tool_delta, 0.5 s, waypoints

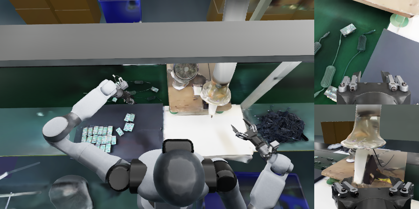R 493 932 349, -41 26 88, 91 0 42, 90. L -174 1047 567, 42 89 18, 43 -2 -90, 49. Camera 1927, -1 89 45, 100 1 0

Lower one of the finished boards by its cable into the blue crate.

L577475574498463513499
